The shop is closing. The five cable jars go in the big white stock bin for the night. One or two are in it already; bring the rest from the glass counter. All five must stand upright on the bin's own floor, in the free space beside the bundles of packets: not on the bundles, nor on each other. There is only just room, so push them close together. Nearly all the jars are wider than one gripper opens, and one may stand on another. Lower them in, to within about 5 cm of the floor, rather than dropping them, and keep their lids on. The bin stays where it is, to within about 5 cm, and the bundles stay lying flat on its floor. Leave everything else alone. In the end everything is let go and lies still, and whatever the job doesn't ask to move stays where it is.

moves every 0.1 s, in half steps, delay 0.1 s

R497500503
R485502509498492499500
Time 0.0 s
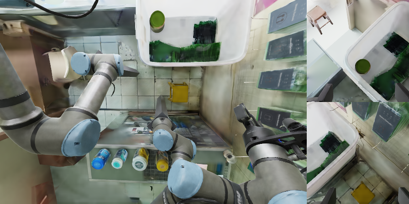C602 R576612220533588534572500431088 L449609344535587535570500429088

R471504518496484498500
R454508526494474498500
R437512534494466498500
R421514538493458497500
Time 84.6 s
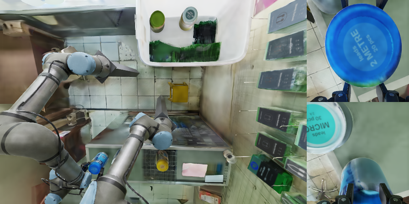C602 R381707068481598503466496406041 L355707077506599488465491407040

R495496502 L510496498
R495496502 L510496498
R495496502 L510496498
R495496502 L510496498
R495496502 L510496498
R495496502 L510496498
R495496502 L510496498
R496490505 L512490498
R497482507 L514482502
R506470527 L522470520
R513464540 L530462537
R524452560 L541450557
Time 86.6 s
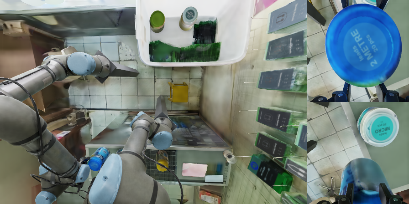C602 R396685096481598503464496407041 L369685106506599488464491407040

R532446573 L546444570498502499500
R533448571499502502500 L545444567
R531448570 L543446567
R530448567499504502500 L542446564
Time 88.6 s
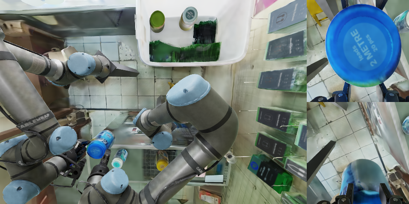C602 R424646149481598504460496408041 L398646161505599488460491409040

R514476532499502502500 L523476527
R510482528 L519480521
R511486529 L520484524
R513490532 L522488525
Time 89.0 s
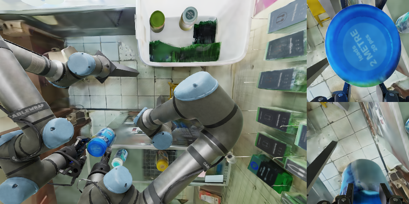C602 R427643154482598503460496409041 L401643166504599488459491409040

R513492530 L522492525
R513496532 L521494527
R513498532 L524496526
R514500532 L523496527
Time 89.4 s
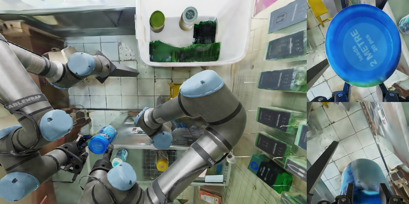C602 R430642159481598503460495409041 L404642171504599488459490409040

R513498530501504503500 L524496526499502497500
R513498530 L524494526
R513498530 L522496525
R513498530 L522496525
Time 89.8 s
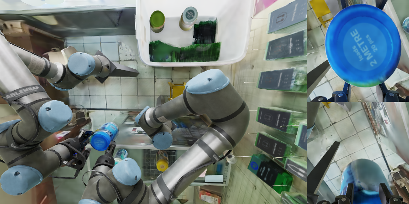C602 R433642164481598504458495409041 L407642176505599488458491410040

R513498530501504503500 L522496525499502497500
R513498530 L524496526
R513498530 L524496526498504499500
R513500530502502501500 L524496526
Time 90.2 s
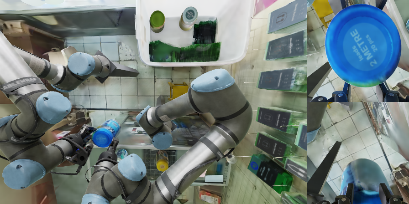C602 R436642169481598504457495410041 L410642181505599488457491410040

R514500528500504500500 L524496526498504499500
R514500528 L524496526
R514498528501504503500 L525496524
R514498528 L523496523499502497500
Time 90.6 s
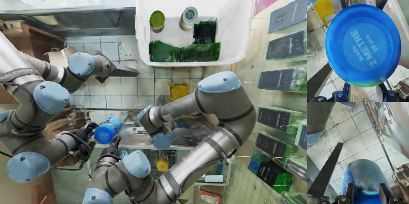C602 R439642173482598504456495411041 L413642186504599488455491411040

R514498528501504503500 L523496523
R514498528 L522496525499504497500
R514498528 L524496526
R514498528502504501500 L525494524
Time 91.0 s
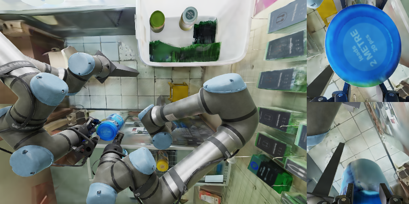C602 R442642178481598504454495411041 L417642191504599488454491412040

R516498529 L525496524498502499500
R517498527 L525496524
R514498528501502503500 L525496524497504497500
R514498528501504503500 L523496523
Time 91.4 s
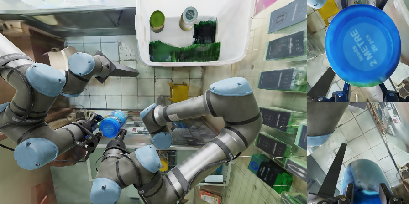C602 R446642182482598505453496412041 L420642196503599488453491412040

R515498526 L525496524499504497500
R515498526 L525494524
R515498526501504503500 L525496524
R514498528 L523494523499502497500
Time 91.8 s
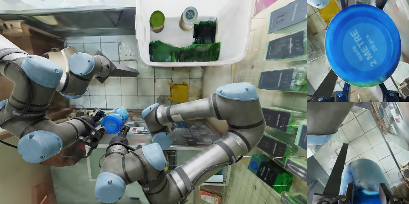C602 R449642187482598505451496413041 L424642201503599488451491413040

R515498526 L523496523
R514498528501502503500 L525496524498504499500
R515498526501504503500 L525496524
R515498526 L523496523496504498500
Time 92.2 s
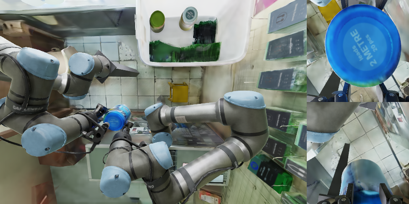C602 R452642191482598506450496414041 L427642206503599488449491414040

R515498526501504503500 L524496521
R515498526 L523496523
R514498528500504500500 L523496523499502497500
R514498528 L523496523
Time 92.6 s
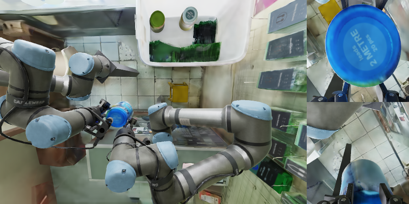C602 R456642195482598506448495415041 L431642211503599487448490415040

R515498526502504501500 L523498523499504497500
R515496526 L524496521
R512496527501504503500 L523496523498504499500
R514498528 L523496523
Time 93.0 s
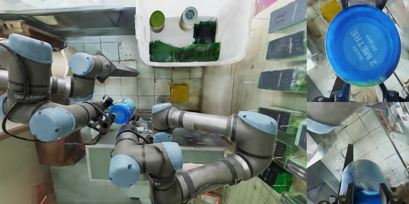C602 R459642199482598506446496416041 L434642215503599487446491416040

R512498527 L523496523498504499500
R515498526501502503500 L524494521
R513498525 L522494520
R508498517501504503500 L517494512
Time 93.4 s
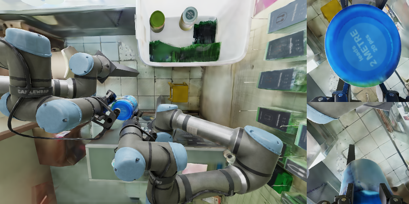C602 R462642204482598506445495417041 L438642220502599487445490417040

R506494516 L515492511499502497500
R506492516 L515488511
R507490518 L516486513
R504490515 L513488510499502497500
